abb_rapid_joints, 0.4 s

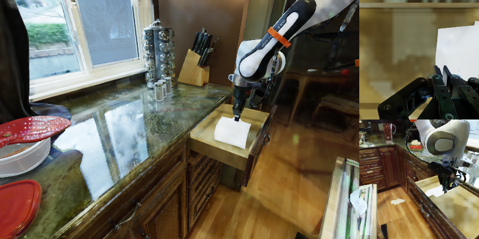R joints -12 12 0 -135 0 148 -22, 500 -107 -52, -1 -1 -100, -17 99 -1, 9. Camera 205 604 338, 61 -63 -48, -72 -69 0
MoveAbsJ [-11.9,11.8,0.1,-135.1,0.1,148.3,-22.0], vmax, fine, tool0;
g_MoveTo 8.6;

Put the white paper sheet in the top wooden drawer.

MoveAbsJ [-15.9,21.2,-0.4,-128.9,1.9,152.0,-28.1], vmax, fine, tool0;
g_MoveTo 0.2;
